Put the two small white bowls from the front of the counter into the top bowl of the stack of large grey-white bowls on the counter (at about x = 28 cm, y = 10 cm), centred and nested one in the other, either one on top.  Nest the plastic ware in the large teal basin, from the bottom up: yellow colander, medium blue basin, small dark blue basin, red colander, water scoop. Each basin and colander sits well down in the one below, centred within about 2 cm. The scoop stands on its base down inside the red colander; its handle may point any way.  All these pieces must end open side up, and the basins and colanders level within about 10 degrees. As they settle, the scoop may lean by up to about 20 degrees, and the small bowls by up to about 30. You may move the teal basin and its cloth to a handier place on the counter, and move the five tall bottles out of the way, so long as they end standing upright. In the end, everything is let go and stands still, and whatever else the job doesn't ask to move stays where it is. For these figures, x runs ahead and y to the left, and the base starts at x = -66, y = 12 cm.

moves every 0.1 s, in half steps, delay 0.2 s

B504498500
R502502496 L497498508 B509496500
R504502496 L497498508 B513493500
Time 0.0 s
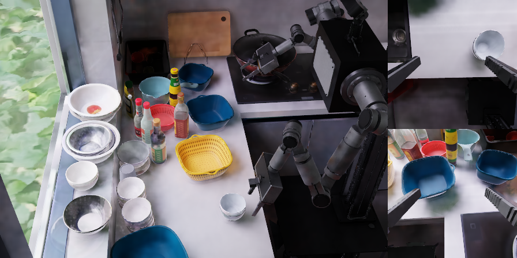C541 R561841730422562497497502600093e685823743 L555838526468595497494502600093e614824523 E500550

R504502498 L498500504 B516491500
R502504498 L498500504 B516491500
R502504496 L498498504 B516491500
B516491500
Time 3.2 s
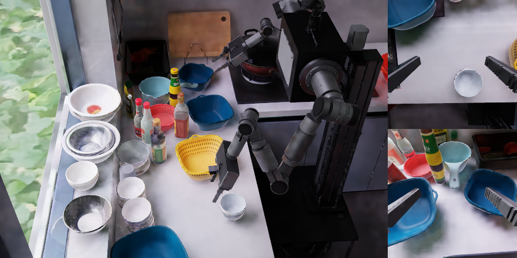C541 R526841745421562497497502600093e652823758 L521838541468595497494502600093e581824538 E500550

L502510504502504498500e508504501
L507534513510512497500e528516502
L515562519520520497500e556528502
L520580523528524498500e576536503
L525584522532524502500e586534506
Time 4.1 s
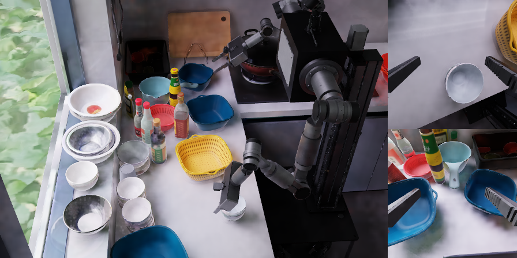C541 R526841745421562497497502600093e652823758 L527861546467589533519473594093e603833539 E500550

L506510498e518502501
hold
hold
hold
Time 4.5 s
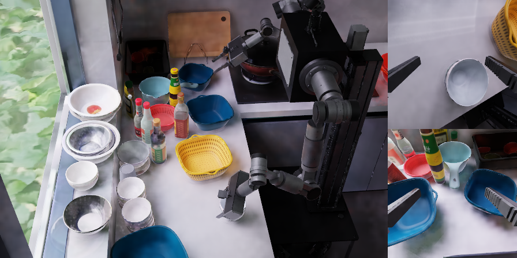C541 R526841745421562497497502600093e652823758 L529864546465586537521468592093e611835540 E500550

hold
L502508504500502504500e514502503
L505532512501510512500e546506507
L513556519503518520500e578506509
L523568516502518526500e600502511
L530570506500514526500e605496511
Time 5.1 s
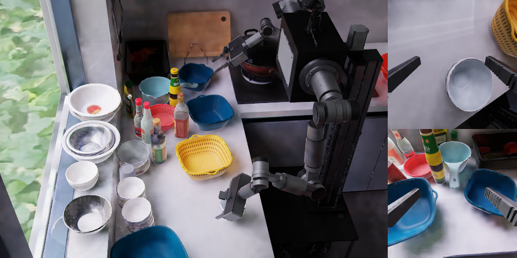C541 R526841745421562497497502600093e652823758 L530870548460582541532471590093e620835541 E500550

L532560496497508522500e590492510
L524538494495502514500e560492508
L512514497e524496504
L504502498
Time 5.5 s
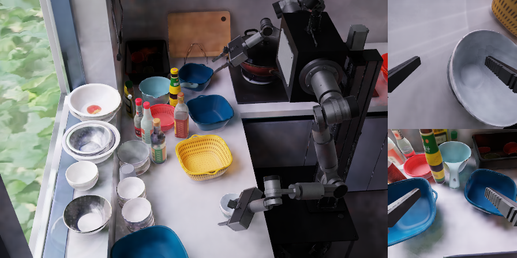C541 R526841745421562497497502600093e652823758 L536882548450575543543479588093e636835542 E500550

hold
hold
hold
R500500500500500500460 L500500500500500500460
R500500500500500500460 L500500500500500500460
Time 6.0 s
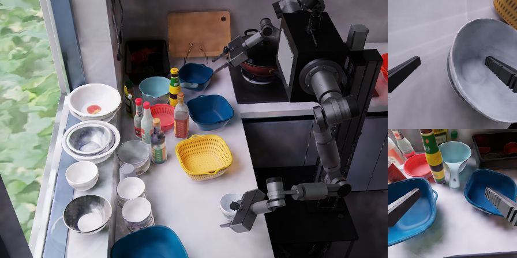C541 R526841745421562497497502600093e652823758 L536883548450575543543479588093e638834543 E500550

R500498500500500500460 L500500500500500500460
R500498500500500500462 L500500500500500500460
R500500500500500500475 L500500500500500500460
R500500500500500500488 L500500500500500500460
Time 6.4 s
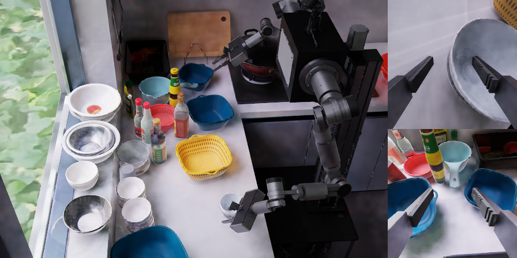C541 R526841745422562497497502600043e652823758 L536883548450575543543479588042e638834543 E500550

R500500500500500500495 L500500500500500500471
L500500500500500500484
L500500500500500500488
L500500500500500500488
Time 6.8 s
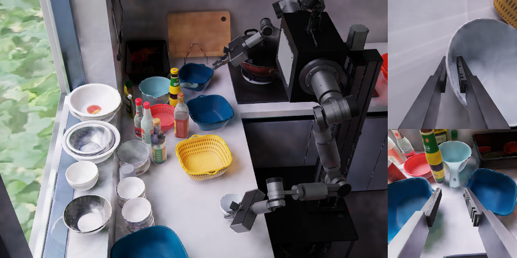C541 R526841745422562497497502600032e652823758 L536883548450575543543479588012e637834543 E500550

L500498500500500500488
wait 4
L490488503e486502499
L461456509498502500490e456508499
L433414509494500502490e416510498
L416376504492494503490e390508502
L414356494488488505490e372498501
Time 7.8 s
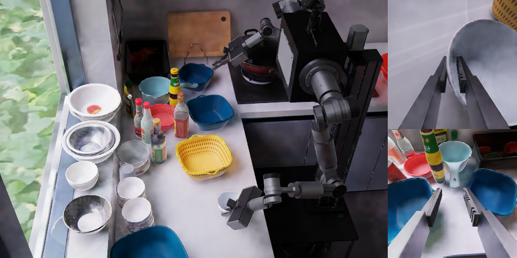C541 R526841745422562497497502600031e651823758 L529874549450577541543481588012e627835543 E500550

L425348483487482507490e370488501
L444358474489478509490e382478502
L462384475493478510490e408476502
L481428485498486506490e444482500
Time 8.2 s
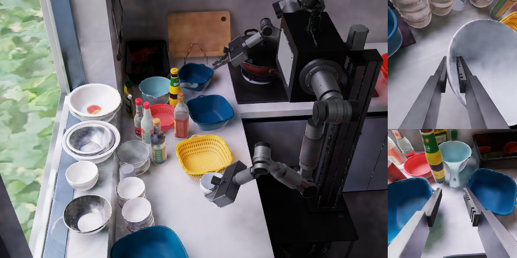C541 R526841745422562497497502600031e652823758 L514843546443577528532490594012e604834543 E500550

L492472495e476492500
L498494500
hold
hold
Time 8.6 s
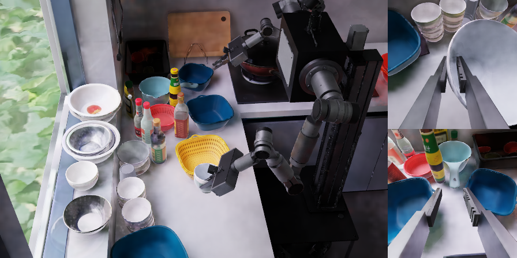C541 R526841745422562497497502600031e652823758 L511834545439576523526491596012e594831543 E500550

hold
L494500502e496498502
L479502511504496498490e490496503
L460504525510494497490e482494505
L441508538514494497490e473490508
L427510549516492495490e465488514
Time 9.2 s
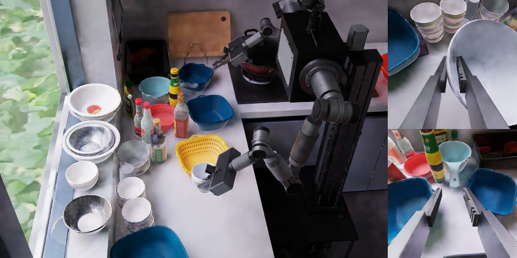C541 R526841745422562497497502600031e652823758 L505835548440576525522486596012e591830544 E500550

L418512561517490493490e457482515
L409514572515488493490e453480517
L404516584513488493490e448474521
L404516592511488493490e444470522
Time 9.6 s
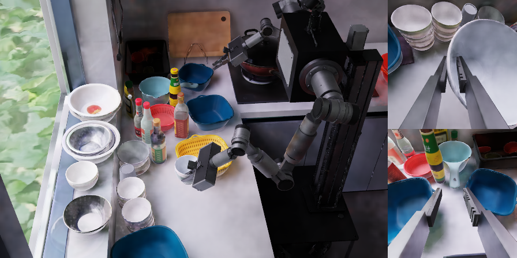C541 R526841745422562497497502600031e652823758 L486839562442576529513474596012e582826548 E500550

L405516596509488493490e442466522
L409516596506490496490e444462524
L413516596502490498490e446460526
L422514593498490500490e448458527
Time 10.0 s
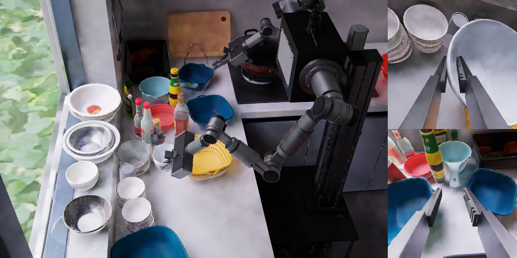C541 R526841745422562497497502600031e652823758 L466844583443577528503467594012e571819553 E500550

L428510583496490504490e452456527
L435508574494492506490e456456525
L442504564493494510490e460456523
L446500552493494510490e466460522
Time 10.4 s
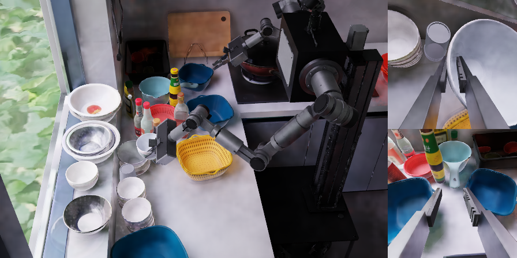C541 R526841745422562497497502600031e652823758 L452847599440577522497470595012e562812558 E500550

L453498543491494509490e470460522
L462494533493496510490e477466518
L470494524495498510490e483474513
L477496514495498508490e487480509
